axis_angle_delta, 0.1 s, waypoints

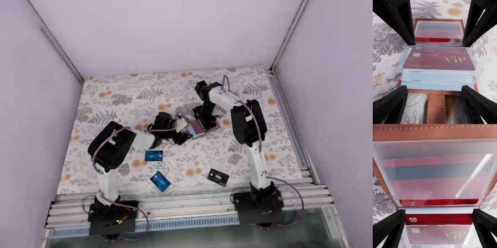R 382 -106 22, -11 19 -98, -92 -39 3, 84. L 354 -28 15, 34 -75 -57, -90 -43 3, 70. Camera -119 -12 912, 50 -1 -87, -7 -100 -2

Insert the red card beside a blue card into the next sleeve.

right position: 0.2 0.3 0.5; rotation: 0.92 0.37 0.09 15.0; gripper: 7.0
left position: -0.1 0.4 1.6; rotation: -0.41 -0.80 -0.44 1.0; gripper: 7.0
